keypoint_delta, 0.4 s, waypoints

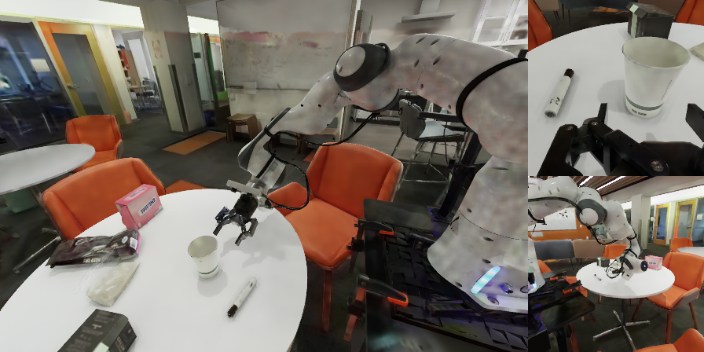R -150 515 511, -48 38 -79, -87 -4 50, 88. Camera 587, -2 48 88, 100 4 0

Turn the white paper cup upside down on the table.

R467528467495487494492494506
